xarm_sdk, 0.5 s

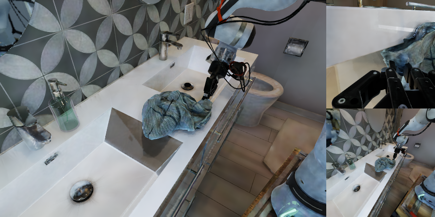R 441 -60 10, -21 67 -71, -21 68 70, 13. Camera 61 493 518, 58 -49 -65, -64 -77 1
arm.set_servo_cartesian([440.8, -59.6, 9.6, 135.2, 0.0, -163.1])
arm.set_gripper_position(131)

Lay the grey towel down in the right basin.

arm.set_servo_cartesian([483.5, -89.8, 54.9, 140.9, 3.9, -166.2])
arm.set_gripper_position(0)
